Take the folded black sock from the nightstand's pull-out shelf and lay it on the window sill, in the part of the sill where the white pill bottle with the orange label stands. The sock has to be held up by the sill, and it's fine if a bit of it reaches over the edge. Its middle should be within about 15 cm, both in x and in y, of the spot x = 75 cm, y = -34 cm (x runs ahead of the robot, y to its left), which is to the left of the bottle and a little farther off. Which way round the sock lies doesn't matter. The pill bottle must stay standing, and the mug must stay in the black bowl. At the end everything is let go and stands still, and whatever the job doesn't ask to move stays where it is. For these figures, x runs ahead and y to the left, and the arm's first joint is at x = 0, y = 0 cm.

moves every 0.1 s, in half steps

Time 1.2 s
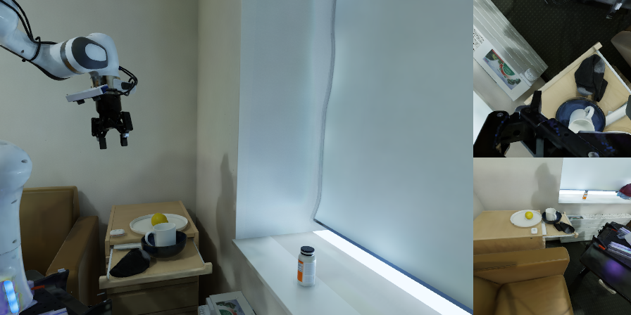C507 R405528497511599490411514543085e346450396

R500520514502502500460
R500542528506504501460
R499586559510506500460
R495624584514510500466
R492652600516512502474
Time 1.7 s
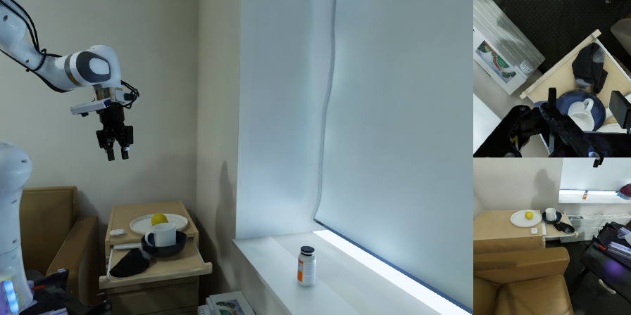C507 R405539505512599495412513546052e350448402

R491664608517514505483
R493668608517514505491
R495668609517514505500
R498670605517514505500
R500674601518514503500
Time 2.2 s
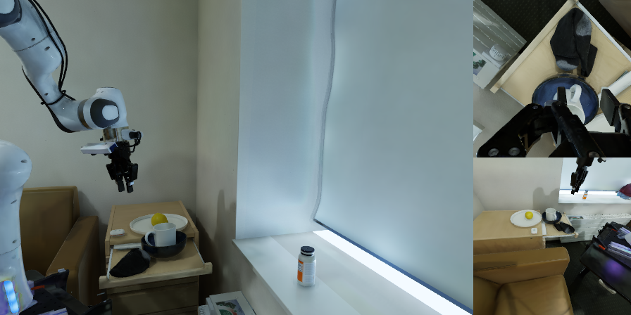C507 R404570524510599507415505553039e363445424

R505678594516514502500
R504682590516512502500
R503682583510510504500
R503682582506506503500
R507668572503504505500
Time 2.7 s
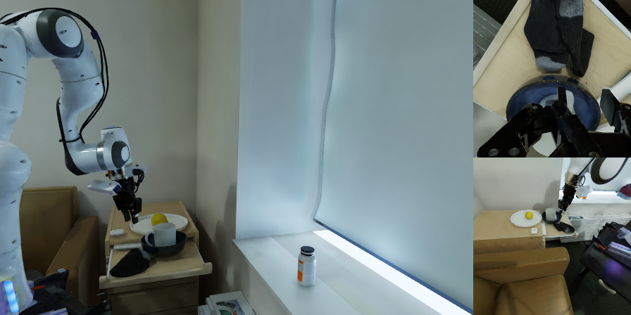C507 R403598535511599513418501558039e381452450

R508654566
R508618552
R510586542
R509548532
R510520524
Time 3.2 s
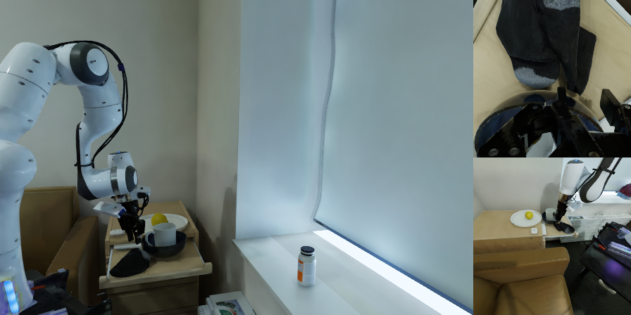C507 R403621542508599513419499558039e388466470

R509504518
R508498511
R509498507
R507498507
R505498505
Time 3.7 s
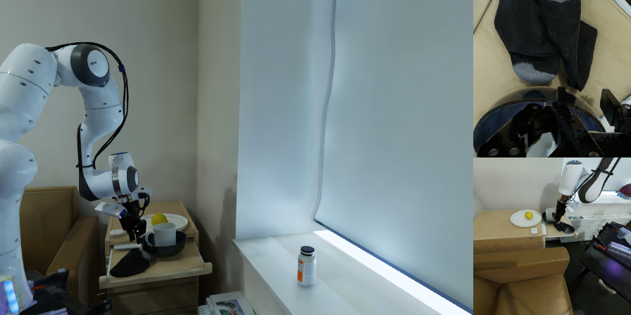C507 R404621544509599514419499558039e388467471

R503500505
hold
hold
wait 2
R498506498502500498500
R496512497505500495500
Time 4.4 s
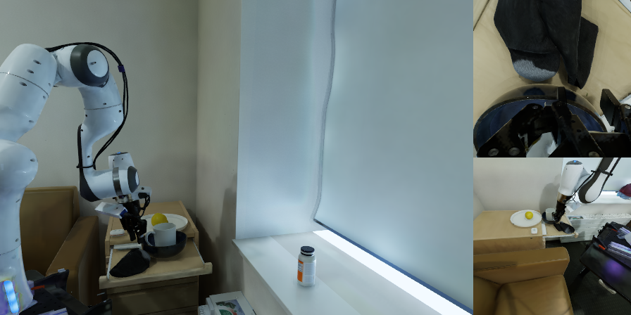C507 R404621544510598515419499558039e387467472

R495514495505500495500
R491516493505500495500
R491516491
R492518487504500499500
R492524485
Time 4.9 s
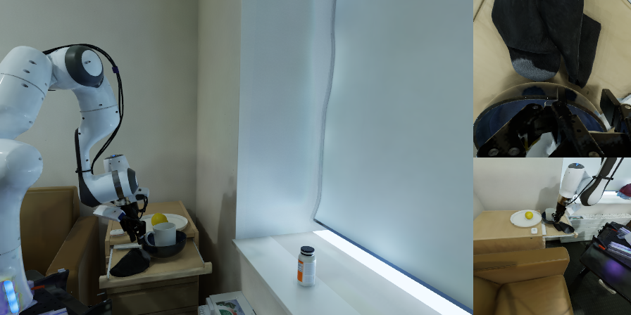C507 R404622545514597519419500558039e382468475

R494530485
R500500500500500500500
R500500500
hold
hold
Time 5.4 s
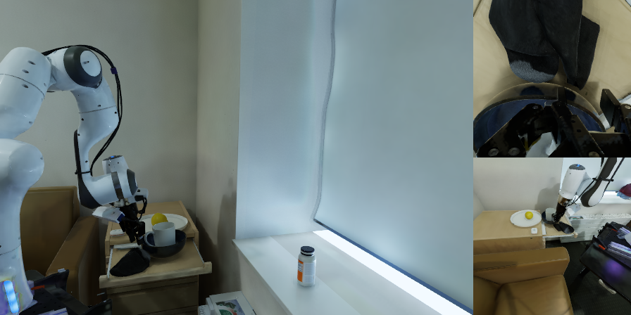C507 R403623546514597521418499558039e381469476

hold
R501500496
R501496494
R499492492496500501500
R496492487
R493492483
R491496478
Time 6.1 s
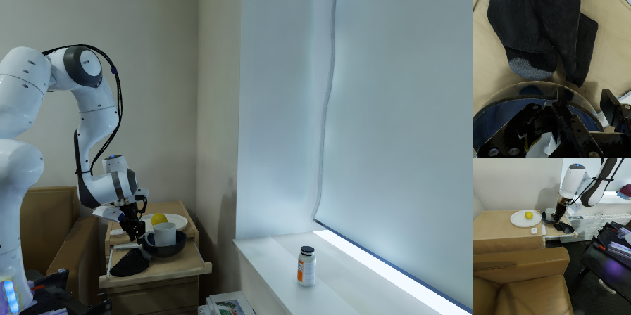C507 R403622546514597521419499558039e381468476

R490500474
R490500474
R490500476
R490498476
R490498476
R490498476
R490498476
R491498478
R496494487
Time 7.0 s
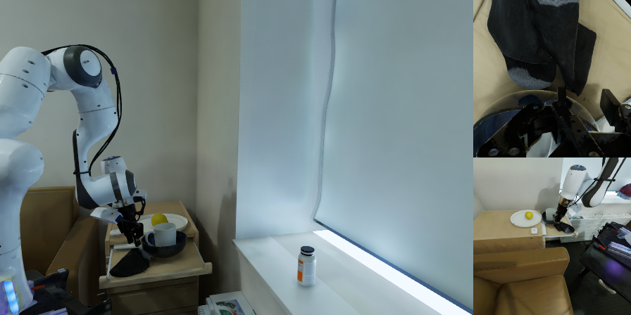C507 R402623543513597519418499558039e381468476

R501490496
R502488500
R502492502
R502496502
hold
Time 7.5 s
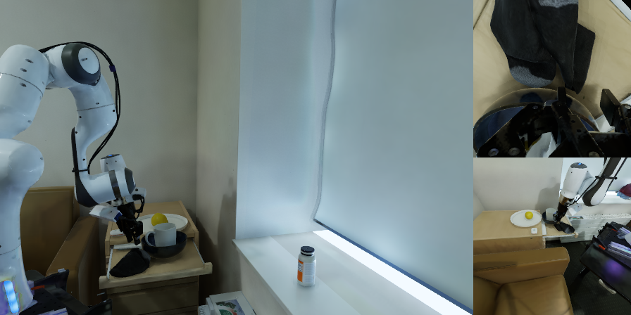C507 R402622543513597519419500558039e380467474

hold
R502504500
R502504500
R502504500
R502504500
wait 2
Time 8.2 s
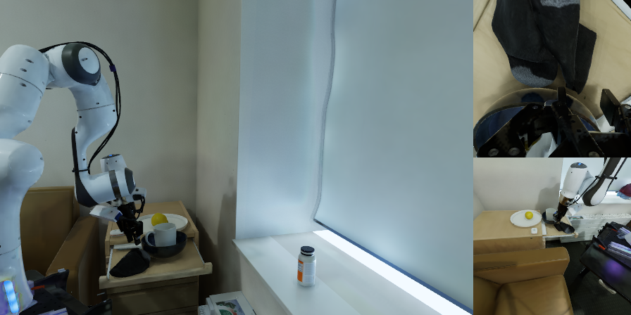C507 R402622543513597519418500558039e380467474

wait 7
R499500504
R499500504
R501506504
R502512502
R502512502
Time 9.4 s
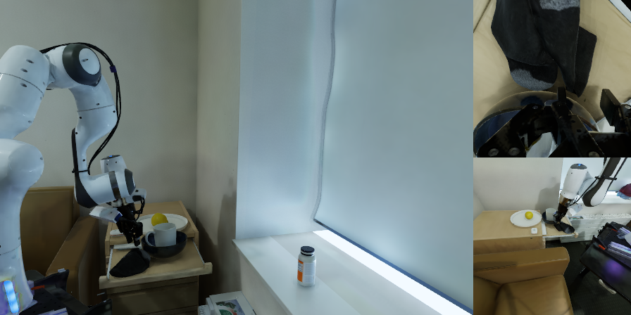C507 R402623542513597518418500558039e381467475

R503516505
R507516507
R509514509
R510514512
R510516512
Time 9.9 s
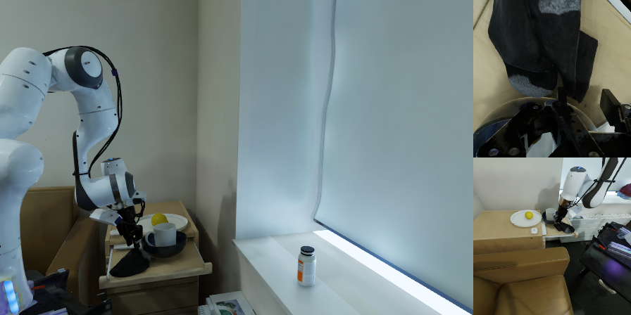C507 R402625542512598518418499558039e381469476

R510514512
R508518511
R508518511
R506518511
R506518511
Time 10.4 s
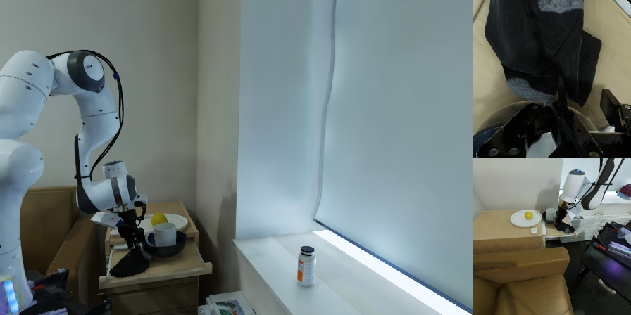C507 R402628542512598518418499558039e381471479

R506520511
R505518509
R505520509
R505522507
R503520507
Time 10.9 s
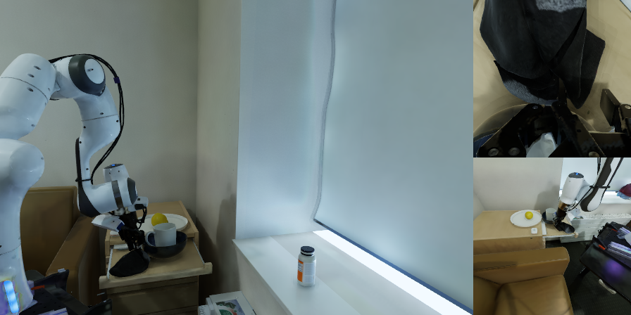C507 R403631543512598519418499558039e381474481

R505522507
R505522507
R505520507
R505520509
R505522509
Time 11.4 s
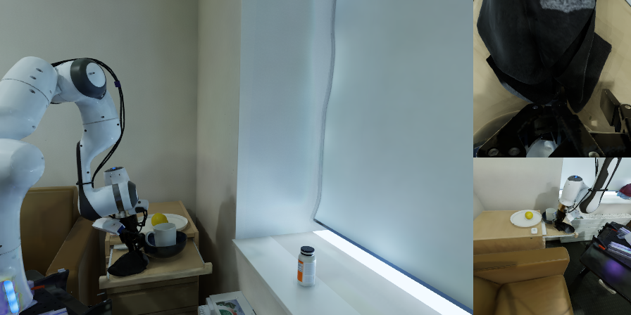C507 R403634543512598519418499557039e381476483

R505518509
R507520509
R506522511
R507518509
R505516509
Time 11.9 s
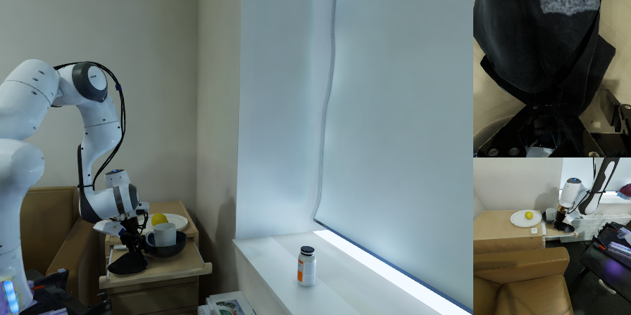C507 R403636544512598519418499557039e381478485

R505512507
R503510507
R503508505
R503508505
R503508505
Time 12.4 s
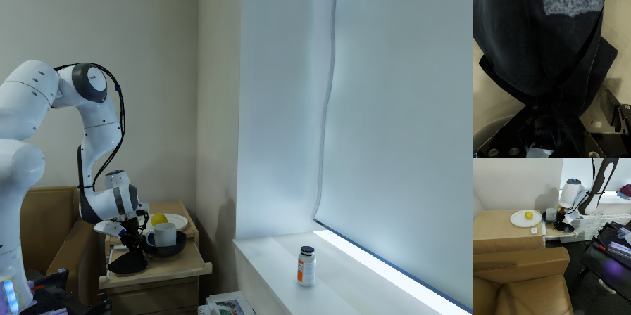C507 R403637544513597519418500557039e380479485

R503506505
R502504502
hold
hold
hold
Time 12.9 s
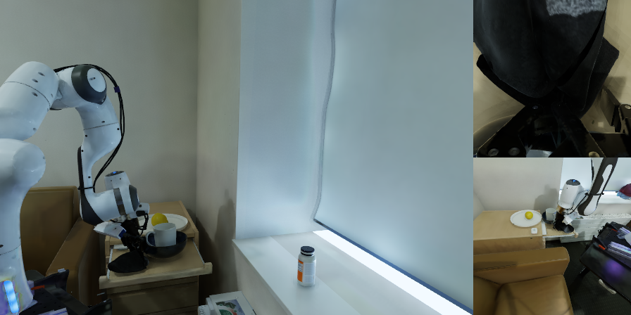C507 R404637545513597519418500558039e379480486

hold
R498500498500500500461
R498500498500500500461
R498500498500500500463
R494500499500500502472
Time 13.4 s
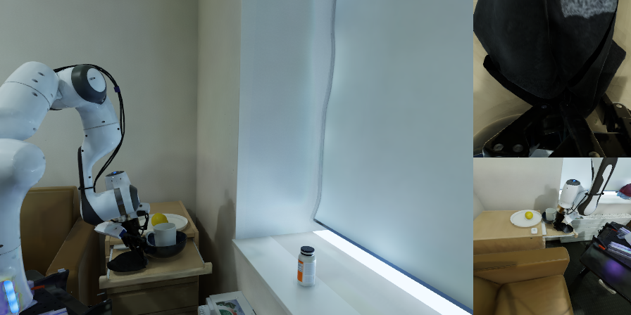C507 R405637545514597519419500558026e379480486

R494500499500500502475
R494500499500500502475
R494500499500500502475
R494500499
R494500497
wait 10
R495488493
R492476489
R484454483
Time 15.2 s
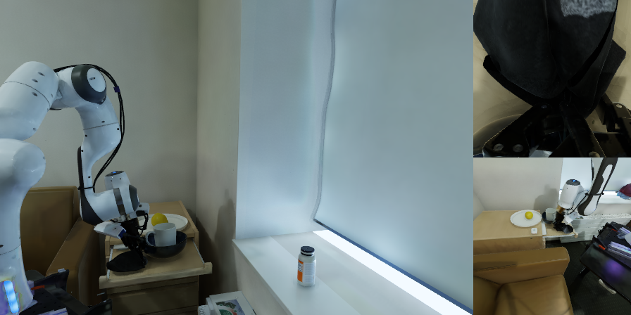C507 R403637545513597519419500558026e379479485

R482432475
R483398469
R488368464
R499344455
R507330444
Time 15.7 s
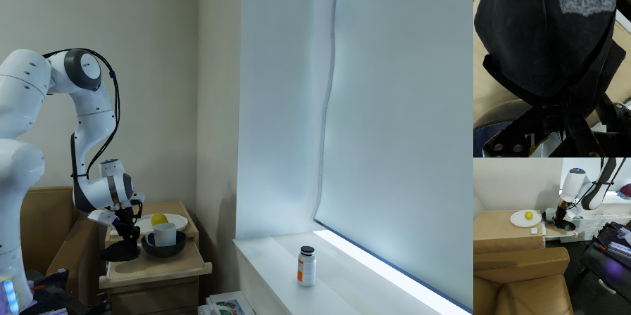C507 R399623544512597520419497559026e379469476

R520338434497496495490
R528350425497496495490
R527384429497496495490
R522412439
R514442452
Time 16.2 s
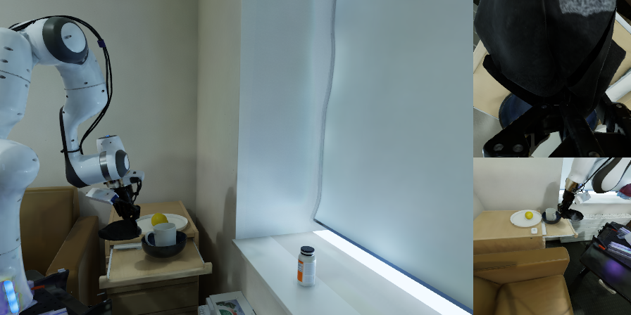C507 R402604537512597520419498559026e381455457

R508464465
R506476473
R507480479
R511482481
R513480484
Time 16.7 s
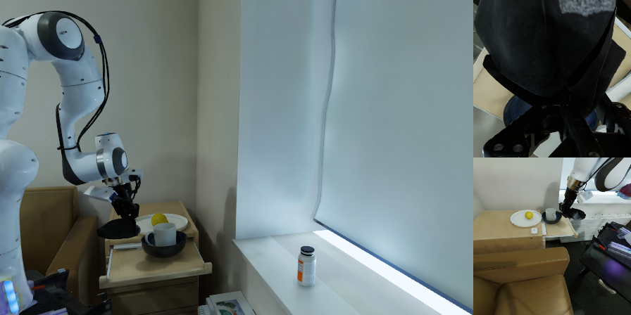C507 R402602534512597519419499558025e380453453

R510480485
R506484489
R501490494
R498496498
hold
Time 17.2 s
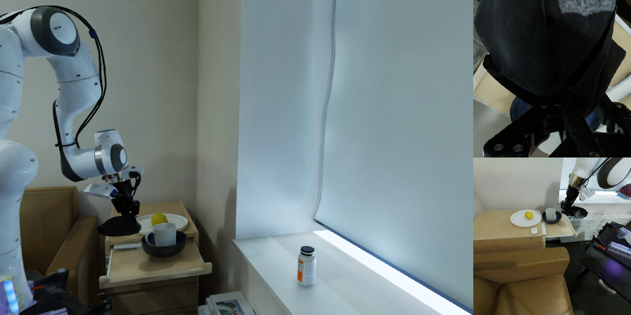C507 R403599533513597519418500558025e379451450

R500504502
R502504502
R502504502
R501504504
R501504504
R501504504
R501504504
R501504504
R501504504
R501504504
R501502504
R501502506
R501500506
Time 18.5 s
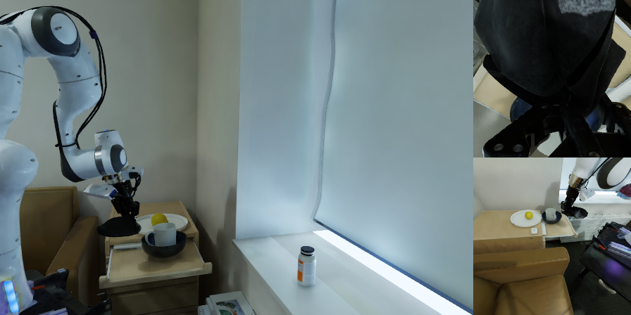C507 R403600532513597519418500558025e379451450

R501500504
hold
hold
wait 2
R523496494502496500490
R547492487502494500490
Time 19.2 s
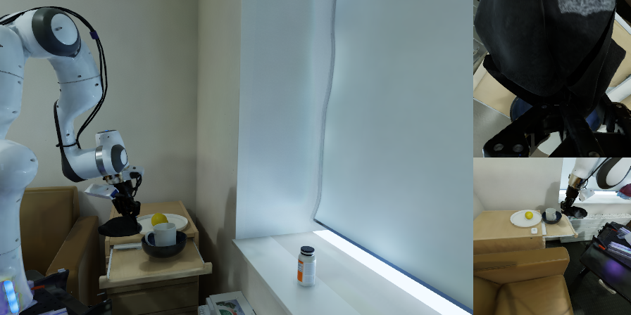C507 R405600533513597519418500557025e380451450

R595484473502488500490
R630478460500486500490
R657474452500482500490
R670470450500478500490
R672470452500476500490
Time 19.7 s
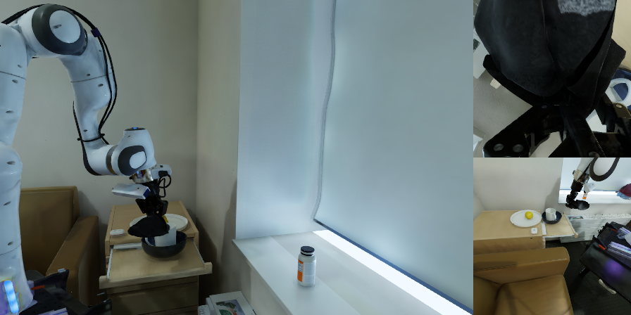C507 R432597525511597521413499549025e387452446

R671472456500474500490
R670480464498474502490
R668488472498474502490
R671496482499472504490
R672504489499472504490
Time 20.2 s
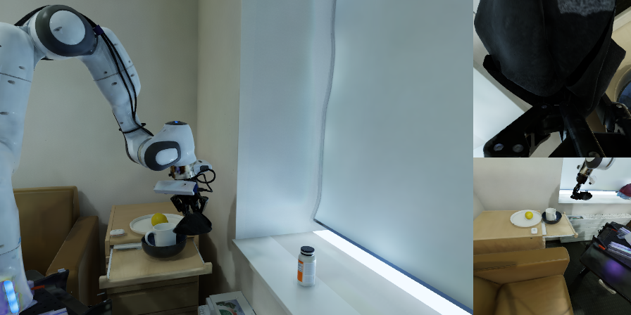C507 R466592516510597521406502535025e398455441

R675510495501470506490
R678516502501470506490
R681520510501470506490
R684526517501472504490
R675528519501474504490
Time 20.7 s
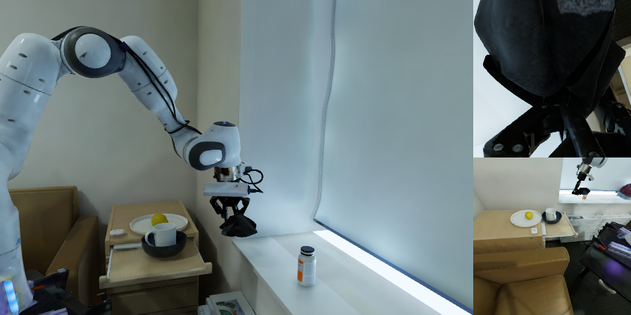C507 R499593513505597523402501518025e416466440

R669532517499476504490
R651538518499478504490
R634544521498478502490
R607554527498482502490
R584560531498488502490
